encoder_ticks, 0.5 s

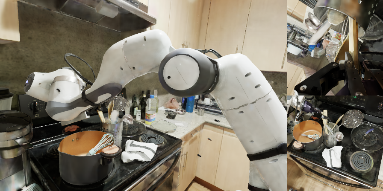R joints 19 36 -3 -76 -61 91 86, 712 -26 290, 8 -89 -45, 86 28 -42, 11. Camera 95 453 515, 57 -80 -18, -80 -59 7
2264,2460,2019,1182,1358,3081,3027,11

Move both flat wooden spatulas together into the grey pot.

2266,2457,2020,1236,1363,3062,2995,0
